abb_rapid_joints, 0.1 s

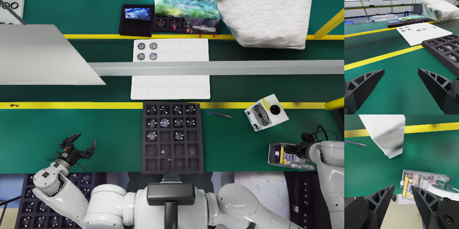R joints -48 39 22 -107 83 54 27, 197 -558 203, 16 -1 -99, -6 -100 0, 40. L joints 122 -79 -153 -120 3 28 -82, 255 424 145, 75 -28 -59, -36 -93 -2, 90. Camera 154 -1 1113, 23 0 -97, 0 -100 0
T_ROB_R: MoveAbsJ [-47.6,38.7,22.4,-106.8,82.7,53.9,27.1], vmax, fine, tool0;
T_ROB_R: g_MoveTo 39.7;
T_ROB_L: MoveAbsJ [121.7,-79.2,-153.3,-119.9,2.7,28.4,-82.3], vmax, fine, tool0;
T_ROB_L: g_MoveTo 89.8;

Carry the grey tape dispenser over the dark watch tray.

T_ROB_R: MoveAbsJ [-55.4,38.5,25.1,-102.3,71.9,45.2,40.2], vmax, fine, tool0;
T_ROB_R: g_MoveTo 39.6;
